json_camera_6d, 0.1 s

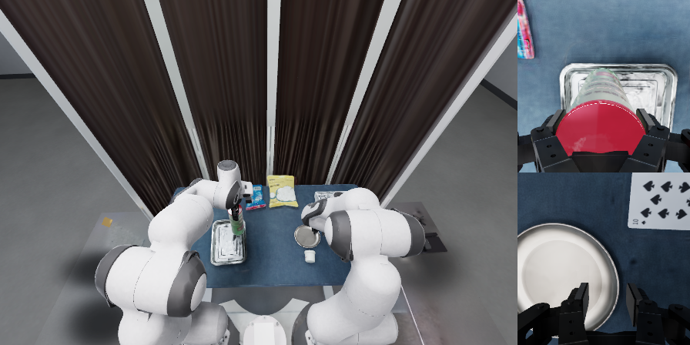R 322 317 1175, -7 65 76, 100 10 1, 35. L -108 189 1064, 2 66 75, 10 74 -66, 64. Camera 1150, -3 -66 -75
{"right": {"position": [0.322, 0.317, 1.175], "rotation": [0.064, -0.754, 0.654, 0.995, 0.097, 0.014], "gripper": 0.035}, "left": {"position": [-0.108, 0.189, 1.064], "rotation": [0.994, -0.094, 0.052, 0.105, 0.743, -0.661], "gripper": 0.064}}

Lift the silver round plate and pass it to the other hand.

{"right": {"position": [0.324, 0.326, 1.183], "rotation": [0.064, -0.750, 0.658, 0.995, 0.098, 0.016], "gripper": 0.035}, "left": {"position": [-0.108, 0.189, 1.064], "rotation": [0.994, -0.095, 0.053, 0.106, 0.743, -0.661], "gripper": 0.024}}
